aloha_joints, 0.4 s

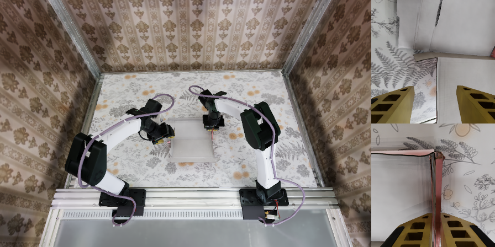R joints 31 120 86 -56 -1 30, 334 -104 22, -1 1 -100, 0 -100 -1, 5. L joints -26 87 56 -44 20 -43, 251 116 88, 5 -41 -91, 23 -88 41, 44. Camera -169 0 946, 50 3 -86, 0 -100 -3
[-0.459, 1.526, 0.983, -0.764, 0.352, -0.748, 0.47, 0.540, 2.094, 1.498, -0.971, -0.013, 0.531, 0.06]

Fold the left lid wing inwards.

[-0.639, 1.694, 1.277, -1.063, 0.080, -0.693, 0.48, 0.540, 2.094, 1.498, -0.971, -0.013, 0.531, 0.01]
